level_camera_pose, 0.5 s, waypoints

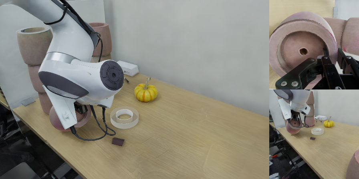R -246 378 542, -59 58 57, -42 -81 40, 20. Camera 556, 0 52 85, 100 0 0
R439594386441558557458419540020

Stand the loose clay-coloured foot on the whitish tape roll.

R438590387441557556459418540000
